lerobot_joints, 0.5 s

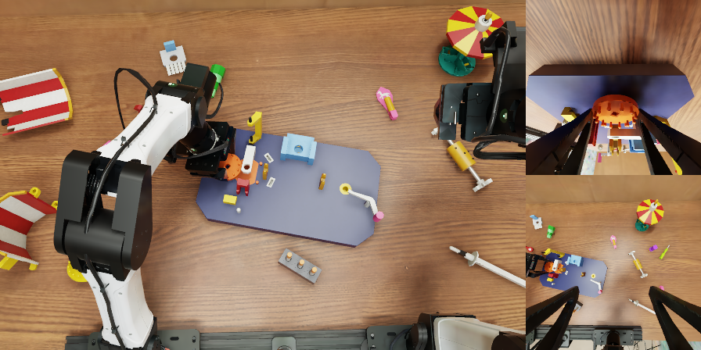R joints -1 83 108 -87 -1 0, 304 -253 348, 48 0 -88, -1 -100 0, 92. L joints -14 117 81 -54 20 -91, 349 105 44, -9 -33 -94, 98 -22 -2, 57. Camera 30 36 886, 33 -1 -94, -2 -100 0
{"right_j1.pos": -0.8, "right_j2.pos": 82.6, "right_j3.pos": 108.3, "right_j4.pos": -87.1, "right_j5.pos": -0.7, "right_j6.pos": 0.1, "right_grip.pos": 100, "left_j1.pos": -14.3, "left_j2.pos": 116.8, "left_j3.pos": 80.9, "left_j4.pos": -54.1, "left_j5.pos": 19.6, "left_j6.pos": -91.5, "left_grip.pos": 62}

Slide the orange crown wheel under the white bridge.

{"right_j1.pos": -0.8, "right_j2.pos": 82.6, "right_j3.pos": 108.3, "right_j4.pos": -87.1, "right_j5.pos": -0.7, "right_j6.pos": 0.1, "right_grip.pos": 100, "left_j1.pos": -16.2, "left_j2.pos": 117.1, "left_j3.pos": 80.7, "left_j4.pos": -53.1, "left_j5.pos": 17.9, "left_j6.pos": -93.2, "left_grip.pos": 19}
